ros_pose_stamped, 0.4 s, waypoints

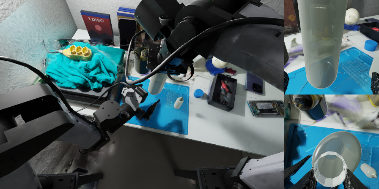R 325 -80 210, 45 1 -89, -12 -99 -7, 32. L 296 -44 82, 67 -73 -12, -74 -67 0, 93. Camera 48 -1 549, 47 -3 -88, -4 -100 2
right_pose: {position: {x: 0.3252, y: -0.0795, z: 0.2096}, orientation: {x: -0.970, y: 0.067, z: -0.232, w: 0.020}}
right_gripper: {position: 0.0315}
left_pose: {position: {x: 0.2962, y: -0.0436, z: 0.0819}, orientation: {x: 0.684, y: -0.304, z: 0.607, w: 0.268}}
left_gripper: {position: 0.0927}

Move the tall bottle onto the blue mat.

right_pose: {position: {x: 0.3248, y: -0.0923, z: 0.2036}, orientation: {x: -0.969, y: 0.067, z: -0.235, w: -0.024}}
right_gripper: {position: 0.0000}
left_pose: {position: {x: 0.2962, y: -0.0436, z: 0.0822}, orientation: {x: 0.684, y: -0.303, z: 0.607, w: 0.267}}
left_gripper: {position: 0.0940}
